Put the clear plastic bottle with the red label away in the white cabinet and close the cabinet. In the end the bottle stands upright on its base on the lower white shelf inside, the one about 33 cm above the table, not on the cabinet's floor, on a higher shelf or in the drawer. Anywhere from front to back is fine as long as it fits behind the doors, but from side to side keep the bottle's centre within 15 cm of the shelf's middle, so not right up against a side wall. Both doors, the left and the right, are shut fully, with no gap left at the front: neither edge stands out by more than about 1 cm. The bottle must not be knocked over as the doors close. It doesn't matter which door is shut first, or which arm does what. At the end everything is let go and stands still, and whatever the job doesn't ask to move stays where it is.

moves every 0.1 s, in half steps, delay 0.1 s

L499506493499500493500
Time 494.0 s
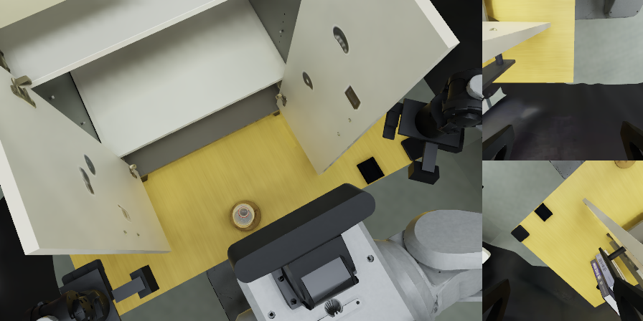C578 R584692302499600501403499524089e679620253 L444692228498600501545502411089e418642122

L498512490500504487500
L497518480501504476500e555476459
L495520475502504470500e567468454
L495534463498502461500e570472453
L495540459497502455500
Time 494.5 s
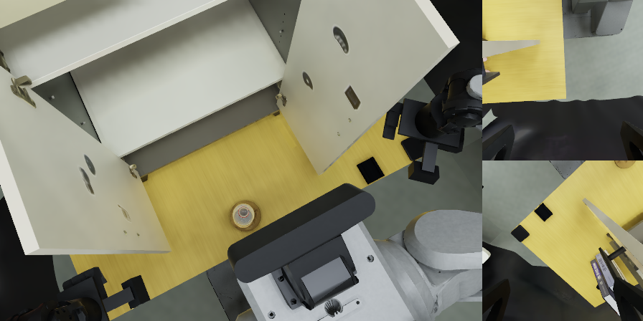C578 R584692302499600501403499524089e679620253 L444698222522598501542491410089e426640116

L512554473499500454500
L530570486499496454500
L553588503501490460500e475502518
L571598515499486463500e454508532
L584604522497486467500
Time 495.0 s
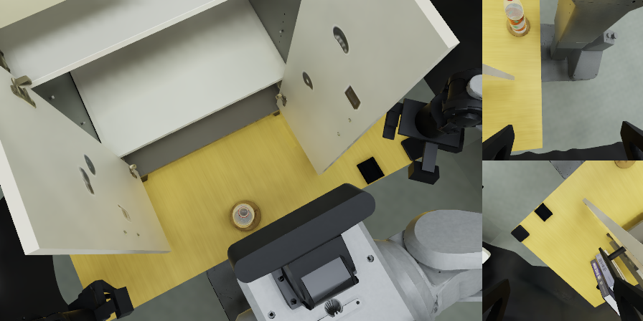C578 R584692302499600501403499524089e679620253 L451717220554584506545477413089e428641114

L592602526497486467500
L592602528499486468500
L591602525497484467500
L590602527497484467500
L591606530499484468500
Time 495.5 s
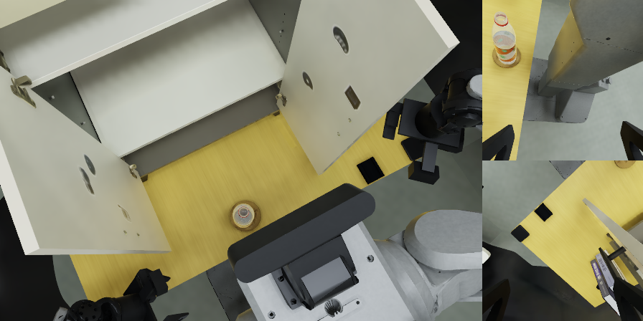C578 R584692302499600501403499524089e679620253 L471742226572568515550464422089e412652125

L595612534503480468500e418604590
L602622538505478464500e420620600
L596628546516472470500e433628598
L591634555526464473500e445640595
L577626561537460481500e462636581
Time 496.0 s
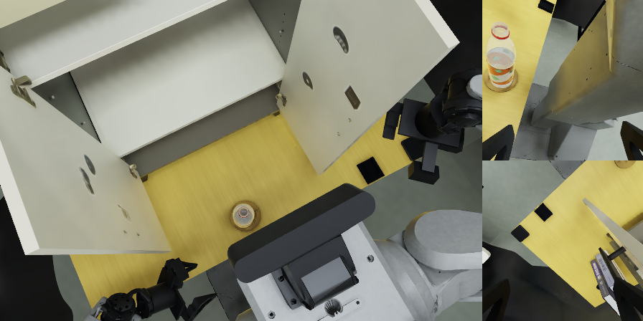C578 R584692302499600501403499524089e679620253 L483762234578554531556461427089e400669139

L561614564544458489500e474634570
L547602565548458496500e487632559
L542592563551456498500e502636548
L536592564555454499500e513648543
L534598568558450501500e527666539
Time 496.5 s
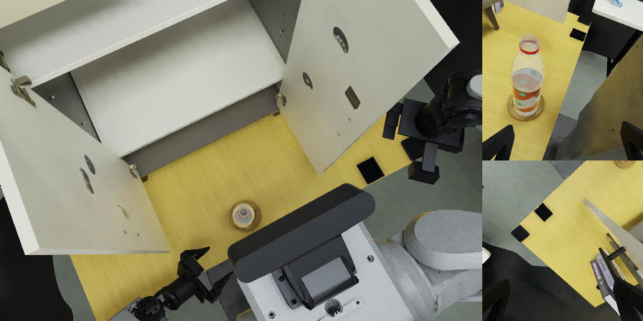C578 R584692302499600501403499524089e679620253 L489778246569542558570479432089e396688150

L534594563558450501500e539670534
L540584562557454499500e549672531
L540568548548462496500e550650522
L536554535537470495500e549624514
L532534517522482493500e535580507
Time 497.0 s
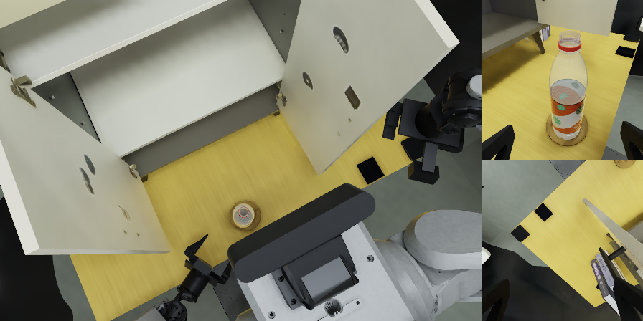C578 R584692302499600501403499524089e679620253 L489791256552525582585500447089e399706154

L529514502506494494500
L519498499
L502496501
L503496504
L503496504
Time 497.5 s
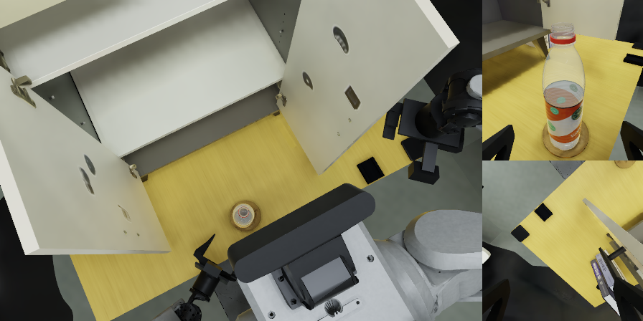C578 R584692302499600501403499524089e679620253 L494795256548520585587500451089e403716155

L503496504
L504496502
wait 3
L508510511503498499500
L512524520505498498500
L523544537509496496500
L533556549510494494500
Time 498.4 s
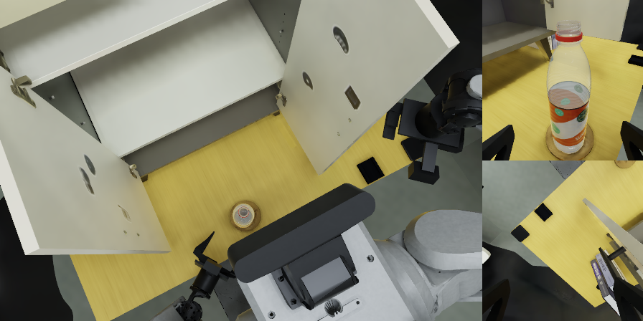C578 R584692302499600501403499524089e679620253 L494798260546516587588501453089e406721157

L540552557510494494500
L542542558507496495500
L536528555
L530518554
L526510545
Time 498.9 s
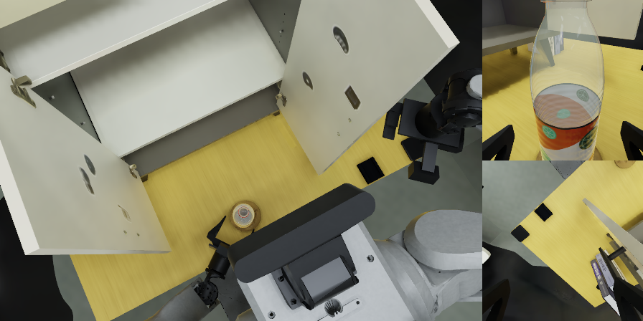C578 R584692302499600501403499524089e679620253 L504808272544510589590499456089e414737165

L519506542
L508506524
L503508508
L500506500
L498506499
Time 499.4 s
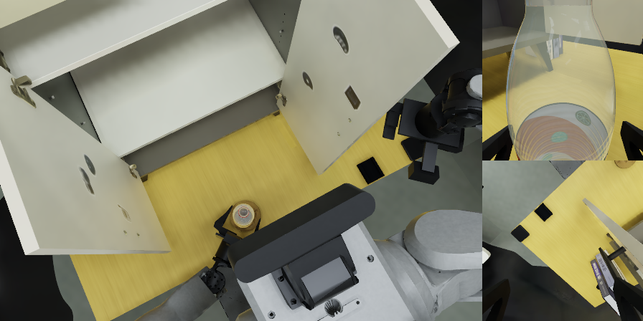C578 R584692302499600501403499524089e679620253 L506808278544509590590499456089e416741169

L498504499
L501504498
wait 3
L500500500500500500494
L500500500500500500494
L500500500500500500488
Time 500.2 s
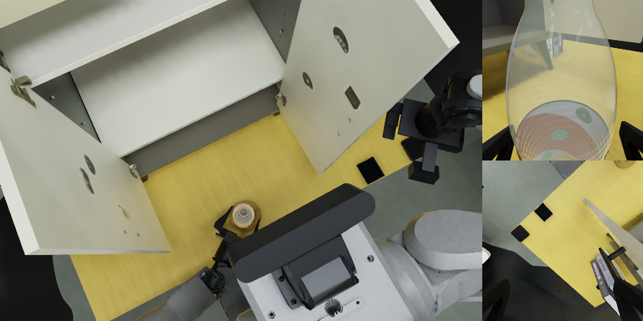C578 R584692302499600501403499524089e679620253 L506808278544509589590500456085e416741169

L500500500500500500488
L500500500500500500488
L500500500500500500488
L500500500500500500488
L500500500500500500488
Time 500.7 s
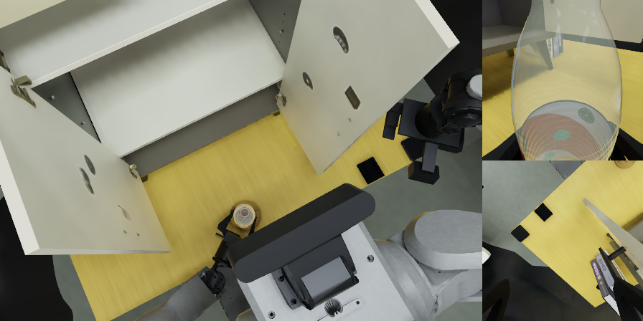C578 R584692302499600501403499524089e679620253 L506808278544509589590500456062e416741169

L500500500500500500488
L500500500500500500488
L500500500500500500494
L500500500500500500494
L499482502500500500494
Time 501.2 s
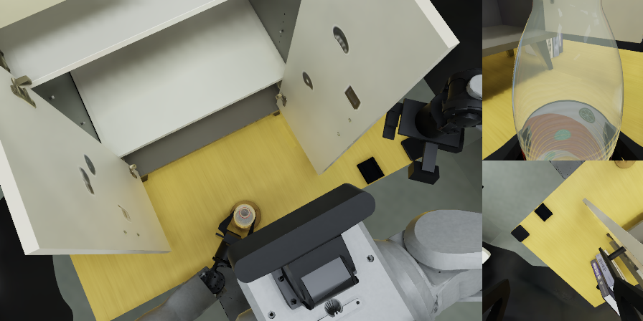C578 R584692302499600501403499524089e679620253 L506808278544509589590500456060e416740169

L501464503500500500504
L490432511500496500500
L482408517502490501500
L455396535503476499500
L434398544503466499500
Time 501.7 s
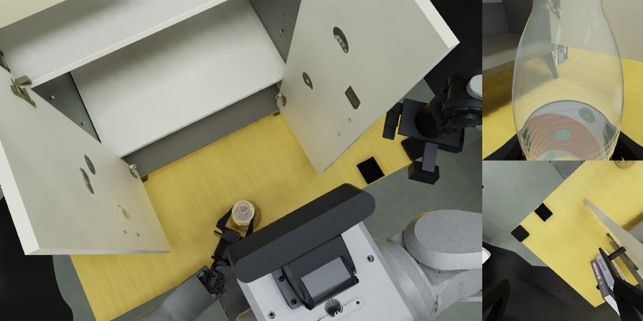C578 R584692302499600501403499524089e679620253 L502793282536510593593500463060e412736167

L426400547500460500500
L429400544500460500500
L435400542501462498500
L435400542501462498500e506504492
L435396545503462499500e514516494
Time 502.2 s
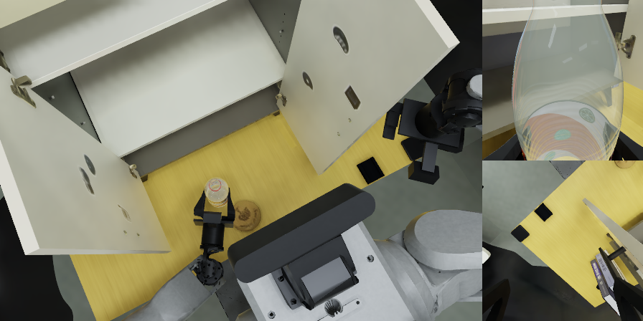C578 R584692302499600501403499524089e679620253 L482769295501510599600502498060e410733167

L439392543503462499500
L465402531497468496500
L470384540502468496500e551562518
L469370545504466497500e602602508
L470366543504464497500e660640510
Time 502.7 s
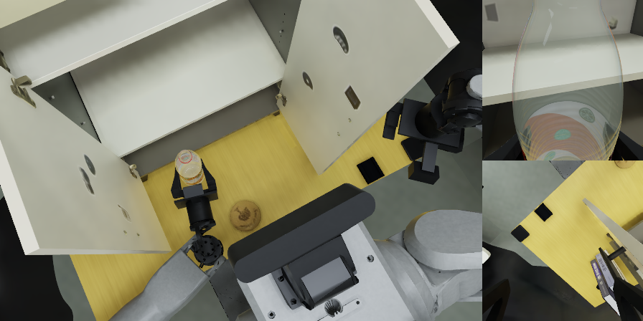C578 R584692302499600501403499524089e679620253 L467741307471507596596504529060e416740170

L485388528497466492500e694650519
L476378533499462493500e716652544
L465378531500464496500e717636551
L465390527500466496500e709620558
L467412516500470496500e675594549
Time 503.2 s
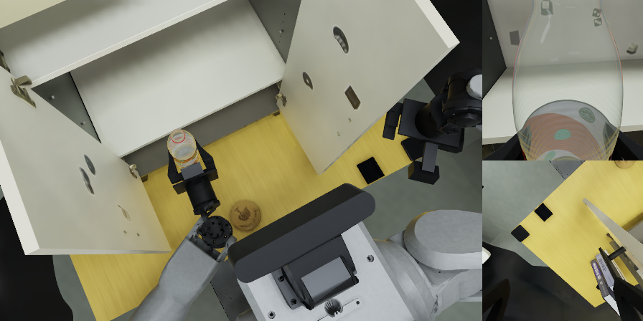C578 R584692302499600501403499524089e679620253 L468729311461508592592503539060e435756173

L473438508498476495500e640570535
L480458503498484495500e604548526
L488474501500490496500e565528514
L499492497
L504502497
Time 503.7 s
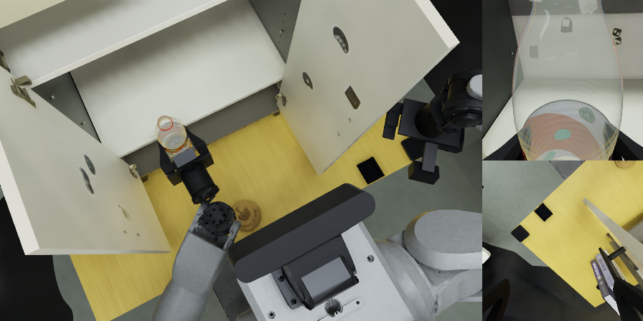C578 R584692302499600501403499524089e679620253 L464719314451509587587500549060e455768179

L497502496
hold
hold
L497502514
L495502531
L490500558e558524549
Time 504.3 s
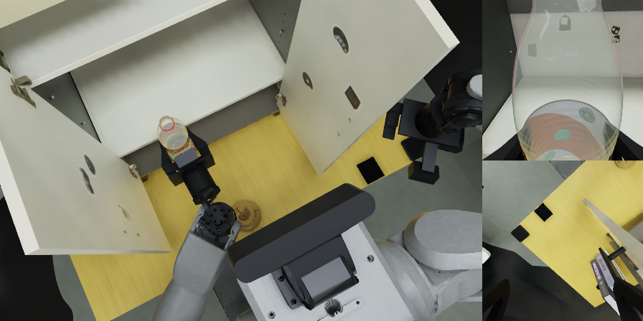C578 R584692302499600501403499524089e679620253 L464720314451510587587501549060e456768180

L484496577e575530569
L484498591501496498500e579528587
L490504601
L485498596
L482492590e547506586
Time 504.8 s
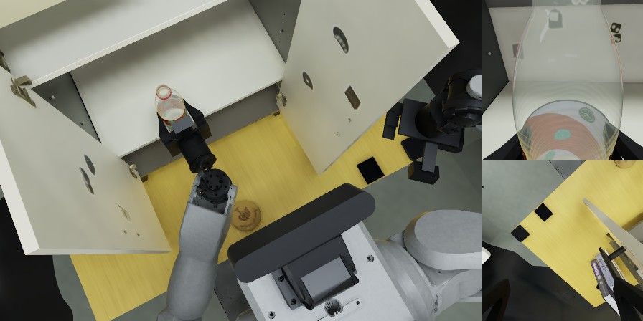C578 R584692302499600501403499524089e679620253 L462722335451511587587500549060e469773196

L484504564502496501500e554506551
L489518542e553506528
L511530522
L504526505
L496516498
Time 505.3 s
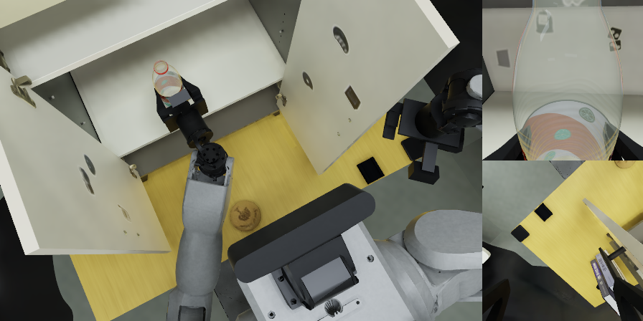C578 R584692302499600501403499524089e679620253 L460724345450509586587500550060e475773205

L497508501e516502495
L497500501e517502498
hold
hold
hold
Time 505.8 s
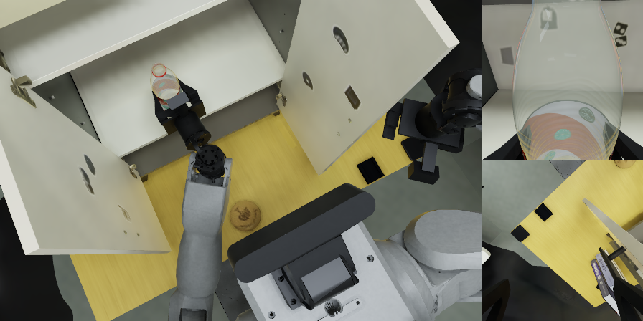C578 R584692302499600501403499524089e679620252 L458726345450509586586501551060e476774204

hold
R508500502496502503500 L502500501500500500529
R515502506493504505500 L500500500500500500529
R526502511489510508487 L508500484500506500520
R535500514486512509487 L515500467500510500500e506502458
R543500516483516511481 L527502440500516500500e497502424
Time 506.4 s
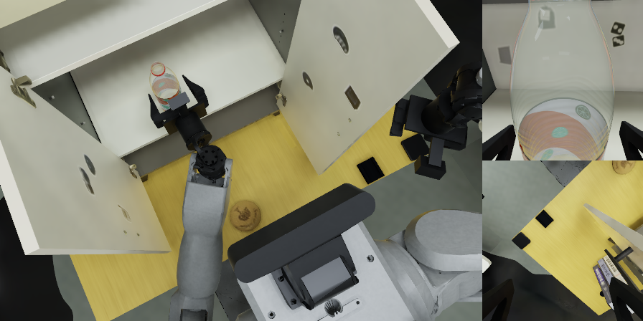C578 R588694303495600492404497529075e680621249 L461725343454509588588500547087e475773199

R546500520481516515488 L532506422500520500500
R550502522479518514482 L532516418500522509491
R531498514489510508489e492488477 L520516440502514510491
R529500513489510508494e491484482 L521520443501514514494
R520500506491506504500 L516516457501512512500
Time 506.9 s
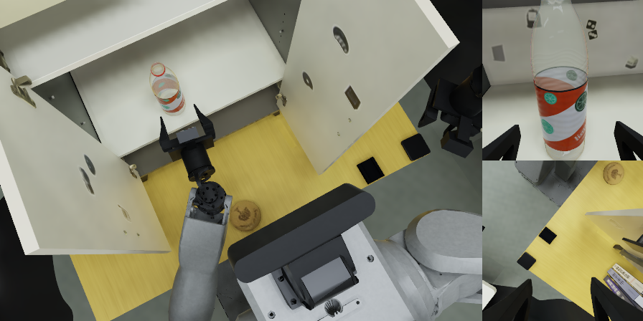C578 R597694307484597480408493539050e680622241 L466727328465506593594504535078e469772181

R524510510486512509490 L519518451505512516482
R511506508492506507490 L513522459504508518482
R518512509487510511495 L516532452504512522491
R511504508492506507500 L515526463504512518500
R510518512488510510492e499496511 L516534448504514518483
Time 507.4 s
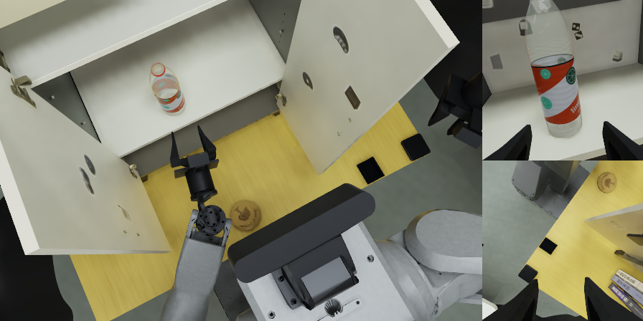C578 R602696309474593472413491548040e680621240 L471732317474496597595517526060e458764164

R501512507494506508492e499494511 L516530452503512515483
R503522508489510512500 L519538438502514517490
R501512507493506510500 L518530449502514513500
R492526511491510513495 L521536434499518506488
R489518508493506510495 L517530446497516501488
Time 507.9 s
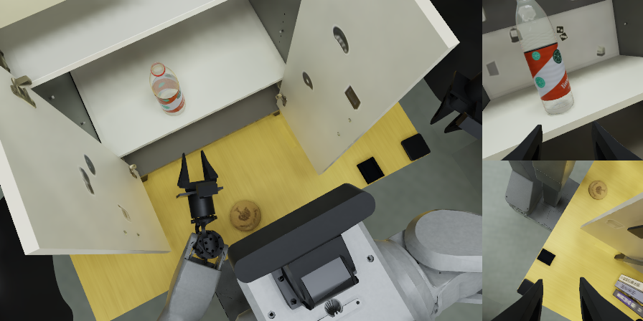C578 R602700311465588469417486554029e680622242 L475739305486490599595526516037e447753149

R486530506488508514500 L519536431496518500494
R490518506494506508500 L513528446498514499500
R480534508493510514500 L518532432497518494492
R481522506497506510500 L516528445495514493492
R475536505493508514500 L519536431491518491495
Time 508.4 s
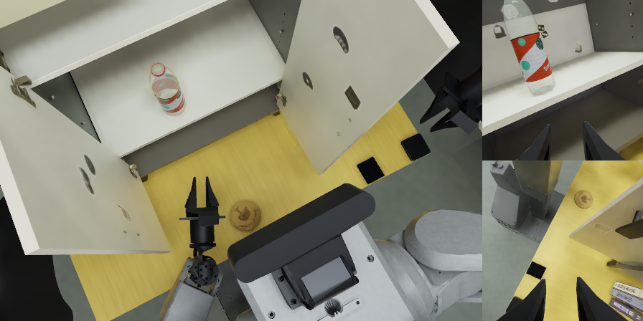C578 R598707312453581465423481561026e682625247 L479746290500493600597524502021e438739136

R483522507495506509500 L513526446495514493500
R476536508493508514494 L515528433494518490491
R481524506495504509494 L514526444494514490491
R474536507493508514500 L520538423490522488495
R466544509492512519500 L517546400490528485495
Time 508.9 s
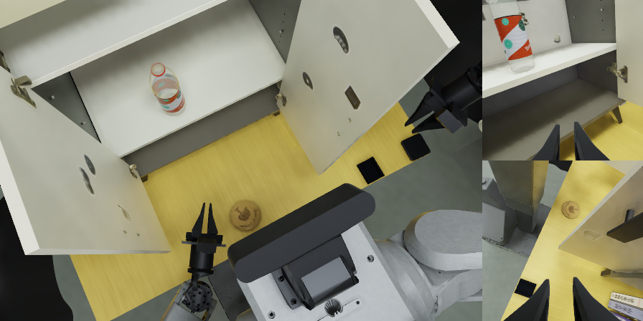C578 R592713313442574465429476567020e684632254 L483752276513496599598515488012e427723130

R460558511488516523500 L510560379486534484495e396362508
R454556510488514523495 L478572371476534490491e361328544
R454556510490512524494 L447576368471536496495e345304579
R457556509490512524494 L409574373465538502500e335276616
R456556511488514523500 L372578374458538507500e333252645
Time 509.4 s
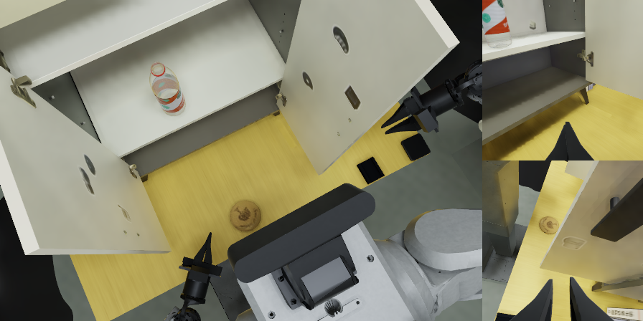C578 R582727316424557469446470578013e686641264 L482761259528503596596506471000e412703132

R456556511488514523500 L337582371452540513500e342232666
R456556511490512524500 L302584369447540519500e357222678
R456558511490512524500 L274586376445544523500e374226678
R454558510489514526500 L245588383444546529500e395236673
R455558508489514526495 L244572449461546531500e419296636
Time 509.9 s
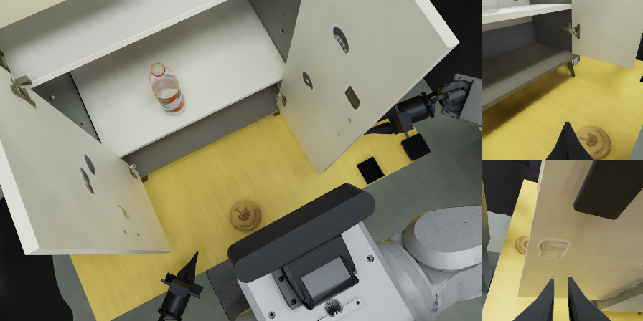C578 R571741320410537476464468588012e686655277 L471771247542518589590502457000e398683143

R455558508488512523495 L252552512477546531500e445366595
R460550508490510519500 L282530561494538528500e470436552
R463544505492508516500 L328502608512526524500e496512507
R474534502493506512496 L410482602519512512500
R481528501494506511500 L488490561514504499500
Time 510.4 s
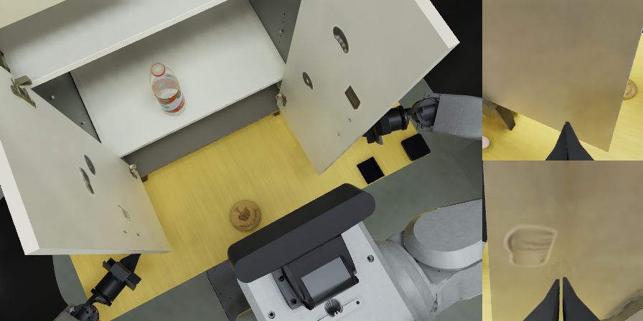C578 R562751322404520482477470593001e683667287 L437777257556530577577514438000e392671153

R490516502497502505500 L513508514
R496508498 L504504505
hold
L495498502
L496498503
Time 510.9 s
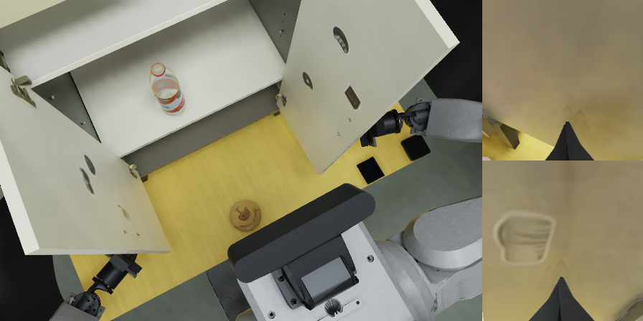C578 R561754322403517484480471594000e682670290 L439777260558525578577514438000e395681148

L496498503
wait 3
R491500495 L510500503
R482500491 L517502507
R475500487 L525500509
R473500486500504500500 L528498510501498498500
R470500484497506501500 L532498512501494498500
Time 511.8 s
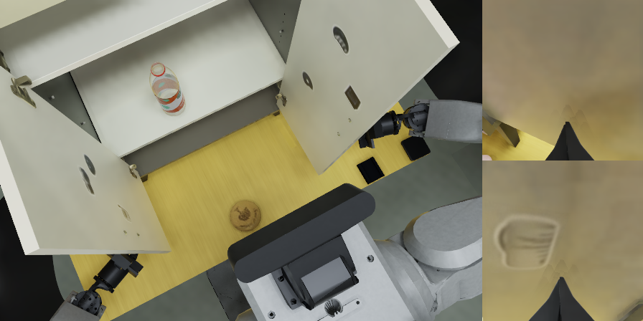C578 R559754321403518485480471593000e681671291 L440778261557527577577515438000e395682148

R468500483495508502500 L531498514501492498500
R462502482493512501500 L538498518500492496500
R455500478491514500500 L544496523500490496500
R444498477491516500500 L551496532500488496500
R437498478488518501500 L553494537500488496500
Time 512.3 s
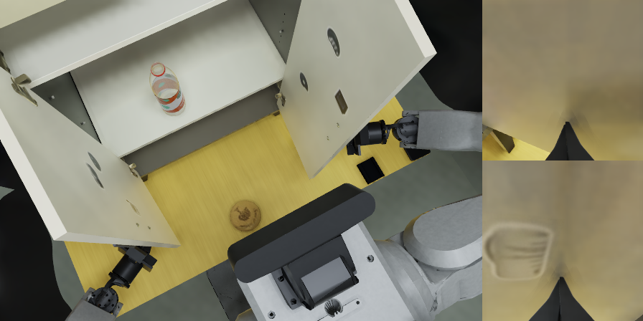C578 R549754318402518496491475597000e680675294 L449778266550528582582513445000e399691144

R427498480487520502500 L556494548501484494500
R419498482487522502500 L557492555501482494500
R413498490486524501500 L555492563501480494500
R441498492490512502500 L539490546503488495500
R440498493491514504500 L536490548503488495500
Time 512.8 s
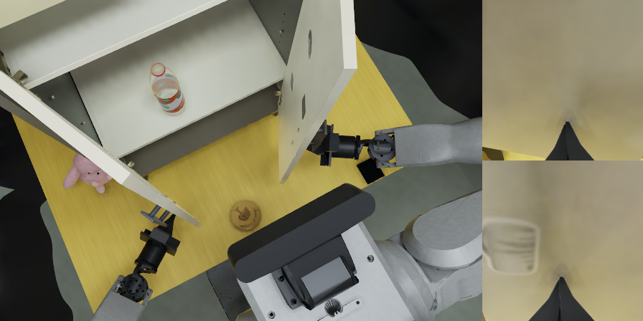C578 R532755315402517512509485598000e675684300 L460779278539527588590510457000e408709141

R462498498495510502500 L525494534502492496500
R448500504490514502500 L528492551502488496500
R429498506487518502500 L530492563501484494500
R444496507491516504500e473558517 L526490554501486494500
R443494510493514505500e469562515 L523488560503486495500
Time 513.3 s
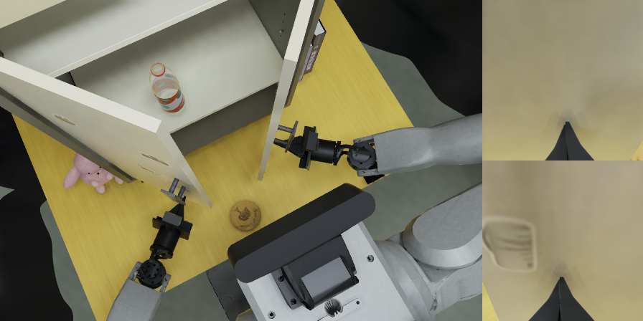C578 R519754318405517524523492597000e668695307 L466779289529528592594507468000e418726143

R443502518489520503500e462568516 L524492567503484495500
R437514521484526501500e451576524 L515490578503482495500
R427506514486520506500 L514488580504482493500
R437500521490516506500 L508488570503486495500
R448498529491516504500 L504488565504488497500
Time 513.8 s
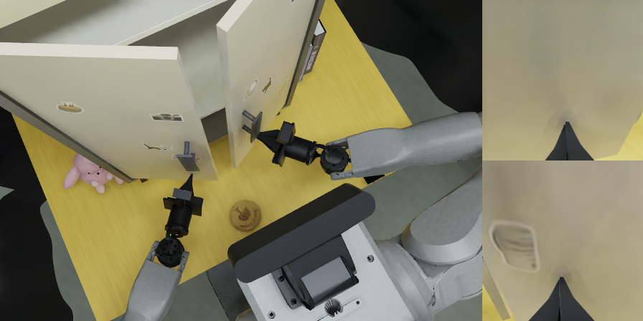C578 R506754324410517540540501592000e659709312 L469779304517527595598504481000e429742150

R457498529494514503500 L500490556502488496500
R464500531494514503500 L498492551502488496500
R470500532494514503500 L496494546502490496500
R472498528494512503500 L494494542502490496500
R475498525496510503500 L494494537502492496500
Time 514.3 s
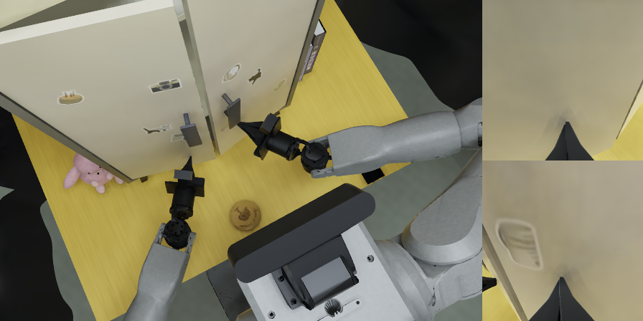C578 R499755331415517549551508586000e650717315 L467778315509527596599503490000e435751158

R478498525496510503500 L494496533502492496500
R481498524497510501500 L496496529501494498500
R483498520497508501500 L495496527501494498500
R489496512 L498496517
R494496506 L503496508
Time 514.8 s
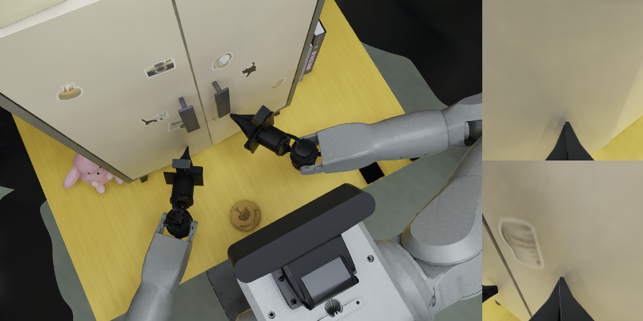C578 R495755336418517554556510582000e646721316 L465778321504526596600502495000e438755163

R498498504 L504498502
hold
hold
L504498502
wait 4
R497500505499502502500 L499500506
R494500511 L495500513501498498500
R495500509 L494500511
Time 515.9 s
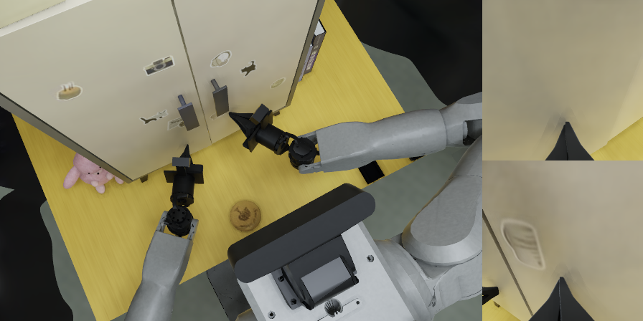C578 R495755337418517555557510582000e645721317 L465778322504526596600502496000e438756164

R498500504 L498500504
R512496490499500502516 L498496483500500500516
R524494481499500502516 L496492469500500500516
R545490465498502499540 L496486444499500502540
R564492459499502497533 L494486422499500502533
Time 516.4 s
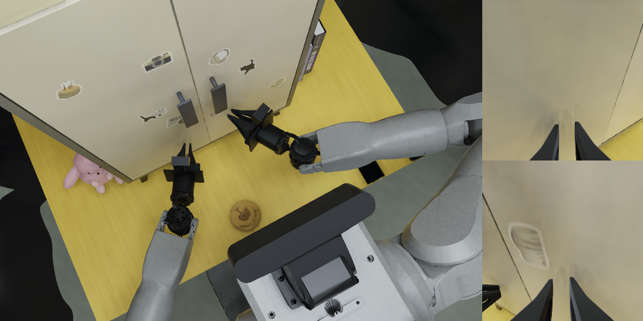C578 R498752336419516556558511581027e648719316 L465775320503525597600501496026e438754161

R569494451498500499540 L499490416497500501540
R569496455498500499533 L500492419497500501533
R553496464498500499533 L500490436498500499534
R539496473500498500519e535480473 L500492453498500499520
R519500485500498500508e519494481 L500498475500500500509
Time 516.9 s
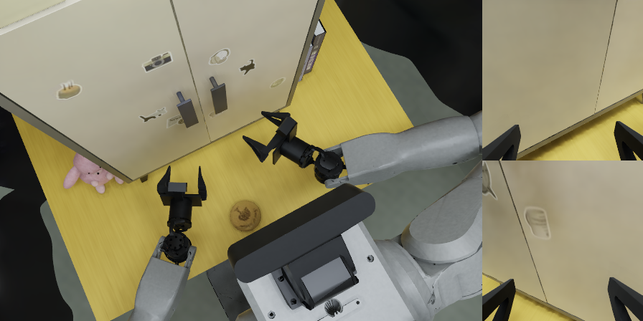C578 R511750327419517556558511581083e658711311 L464772304503526597600501497082e433745149

R509506487 L500498491
R502508488
R497500492
R498500495
R498500495
R500500496
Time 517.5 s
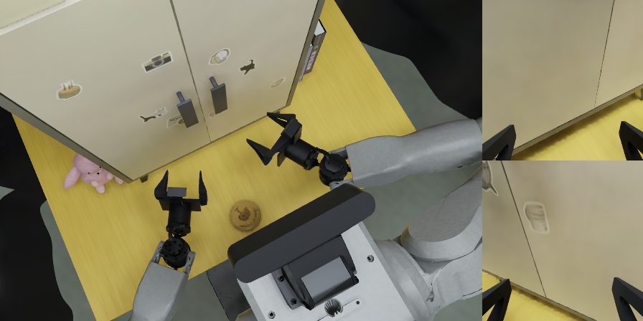C578 R513751326419517556558511581087e660711309 L464772302503526597600502496087e432743146

hold
hold
hold
hold
hold
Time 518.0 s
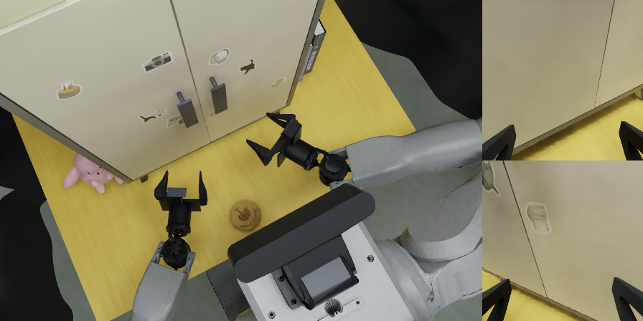C578 R513751326419517556558511581087e660711309 L464772302503526597600501496087e432743146

hold
hold
hold
hold
hold
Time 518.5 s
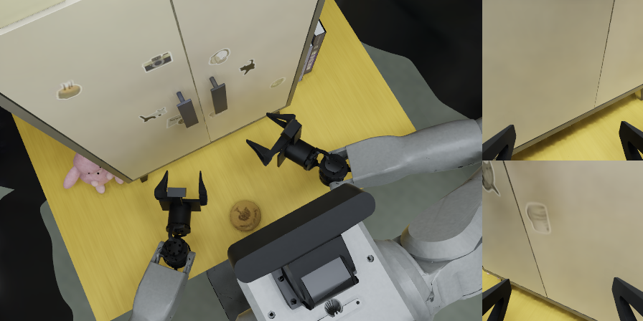C578 R513751326419517556558511581087e660711309 L464772302503526597600501496087e432743146

hold
hold
hold
hold
hold
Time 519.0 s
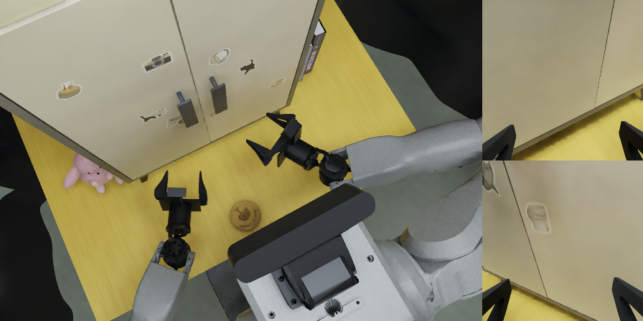C578 R513751326419517556558511581087e660711309 L464772302503526597600501496087e432743146

done
